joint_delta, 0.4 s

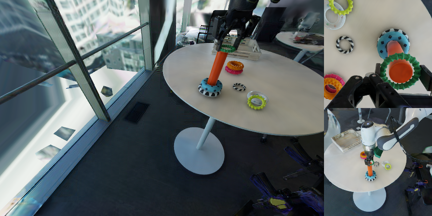R joints -27 21 30 -104 -13 122 32, 635 0 203, 0 -1 -100, 41 91 -2, 63. Camera 356 454 378, 59 -37 -72, -52 -85 1

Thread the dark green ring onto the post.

R506505497504496507507460
